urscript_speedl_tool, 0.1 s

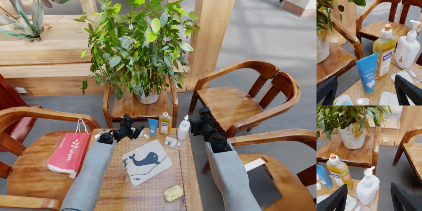R 197 636 506, -19 38 91, 98 -1 20, 57. L -114 729 547, 66 26 71, 73 1 -68, 72. Base. Camera 952, 0 72 69, 100 0 0

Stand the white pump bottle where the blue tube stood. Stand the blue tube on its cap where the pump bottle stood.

speedl(in_tool([-0.068, 0.000, 0.028, 0.00, 0.00, 0.00]), a=5) # right
rq_move(94) # right
speedl(in_tool([-0.071, 0.001, 0.020, 0.00, 0.00, 0.00]), a=5) # left
rq_move(51) # left
set_base([0.000, 0.000, 0.00])
